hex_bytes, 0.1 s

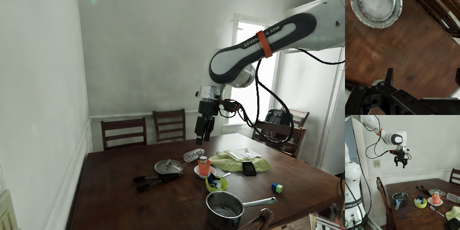R 122 248 604, -13 98 -12, -48 -17 -86, 89. Camera 598, 1 22 98, 100 -2 0

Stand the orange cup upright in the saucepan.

7D66B286782C80A810000
